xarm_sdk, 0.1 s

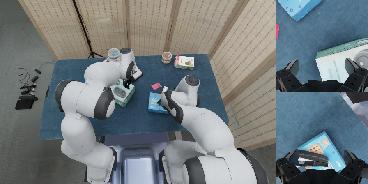R 330 -225 178, 6 6 -100, -76 65 -1, 85. L 494 51 133, -11 -11 -99, -70 71 -1, 85. Camera -101 9 1168, 46 0 -89, 2 -100 1
right.set_servo_cartesian([329.6, -225.5, 178.5, -179.7, 5.0, -130.3])
right.set_gripper_position(849)
left.set_servo_cartesian([494.1, 50.8, 133.3, -179.6, -8.9, -135.6])
left.set_gripper_position(850)

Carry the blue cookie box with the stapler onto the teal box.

right.set_servo_cartesian([328.8, -222.6, 159.6, -180.0, 5.7, -137.2])
left.set_servo_cartesian([485.0, 14.9, 122.5, -179.8, -6.3, -137.4])
